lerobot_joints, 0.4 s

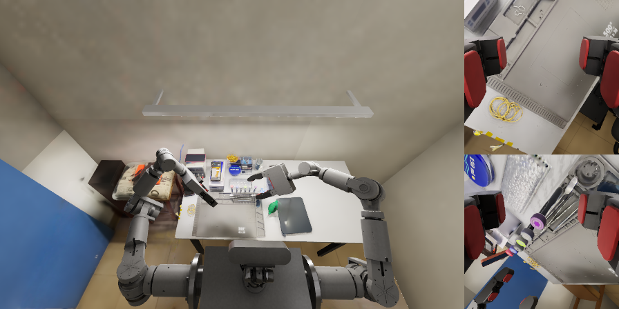R joints 21 85 -47 -63 -11 -37 -111, 559 -78 95, 18 60 -78, -76 -42 -49, 106. L joints -154 -71 132 -87 -75 106 -2, 461 217 145, -3 -40 -92, -82 -51 25, 106. Camera -59 67 1219, 63 1 -78, 1 -100 0
{"right_j1.pos": 20.9, "right_j2.pos": 85.3, "right_j3.pos": -46.5, "right_j4.pos": -62.5, "right_j5.pos": -11.5, "right_j6.pos": -37.4, "right_j7.pos": -110.5, "right_grip.pos": 100, "left_j1.pos": -153.8, "left_j2.pos": -71.3, "left_j3.pos": 131.9, "left_j4.pos": -87.0, "left_j5.pos": -75.3, "left_j6.pos": 106.0, "left_j7.pos": -2.2, "left_grip.pos": 100}

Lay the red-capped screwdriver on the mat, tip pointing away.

{"right_j1.pos": 20.8, "right_j2.pos": 85.3, "right_j3.pos": -46.5, "right_j4.pos": -62.4, "right_j5.pos": -11.5, "right_j6.pos": -37.8, "right_j7.pos": -110.6, "right_grip.pos": 100, "left_j1.pos": -155.5, "left_j2.pos": -74.8, "left_j3.pos": 133.6, "left_j4.pos": -78.3, "left_j5.pos": -76.2, "left_j6.pos": 96.3, "left_j7.pos": 19.9, "left_grip.pos": 100}
